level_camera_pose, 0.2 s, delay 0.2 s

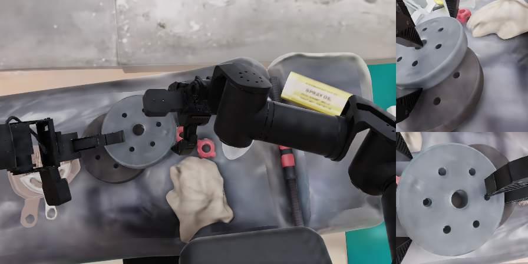R -67 1056 229, -38 91 -13, -16 8 98, 108. L -201 1021 198, 58 76 29, -80 61 1, 66. Camera 1085, 0 98 20, 100 0 0
R483764307462591487484508598108 L450755300558576529420561501066

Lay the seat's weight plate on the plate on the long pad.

R479759305459590486481507598108 L456749299564571529425566503062
